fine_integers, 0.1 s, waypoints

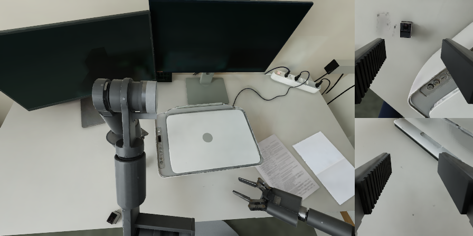R 419 26 104, 48 65 -59, 81 -59 1, 48. L 547 414 203, 2 1 -100, 78 -63 1, 57. Camera 364 306 770, 48 -8 -87, -6 -100 6
41851,2581,10385,-22124,-11334,-11317,4816,54673,41424,20320,-28345,-13465,-385,5673

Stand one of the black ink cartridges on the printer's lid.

41785,2534,10367,-22021,-11374,-11424,4896,53888,41692,20245,-28295,-13739,-56,5876
